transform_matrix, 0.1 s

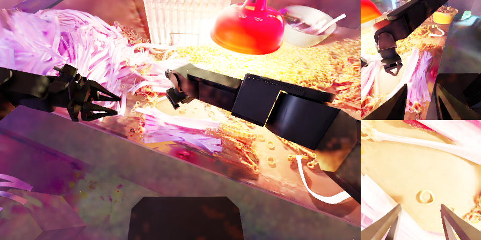R 602 22 46, 7 6 -100, 54 -84 -1, 55. L 471 202 226, 0 -94 -34, -100 0 -1, 41. Base. Camera 219 27 577, 50 0 -86, -1 -100 0
right matrix: 0.838 0.542 0.067 0.602 0.538 -0.841 0.060 0.022 0.088 -0.014 -0.996 0.046; gripper: 0.055
left matrix: -0.007 -1.000 0.000 0.471 -0.335 0.002 -0.942 0.202 0.942 -0.007 -0.335 0.226; gripper: 0.041
base: 0.000 0.000 0.000

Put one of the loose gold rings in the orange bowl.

right matrix: 0.839 0.540 0.067 0.602 0.538 -0.841 0.057 0.020 0.087 -0.012 -0.996 0.045; gripper: 0.056
left matrix: -0.005 -1.000 0.000 0.471 -0.334 0.002 -0.943 0.202 0.943 -0.005 -0.334 0.226; gripper: 0.042
